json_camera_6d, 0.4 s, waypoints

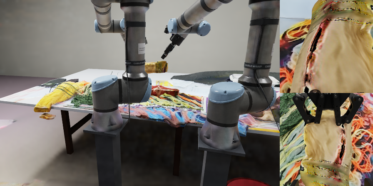R 148 -226 1185, -55 74 40, 27 -29 92, 88. L 33 -169 1235, 48 87 12, -26 27 -93, 35. Camera 425, 0 -95 -31
{"right": {"position": [0.148, -0.226, 1.185], "rotation": [-0.791, -0.611, 0.040, 0.273, -0.294, 0.916], "gripper": 0.088}, "left": {"position": [0.033, -0.169, 1.235], "rotation": [0.838, -0.413, -0.357, -0.262, 0.270, -0.927], "gripper": 0.035}}

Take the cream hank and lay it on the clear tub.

{"right": {"position": [0.148, -0.226, 1.185], "rotation": [-0.791, -0.610, 0.040, 0.273, -0.294, 0.916], "gripper": 0.074}, "left": {"position": [0.050, -0.195, 1.222], "rotation": [0.830, -0.424, -0.363, -0.261, 0.280, -0.924], "gripper": 0.000}}
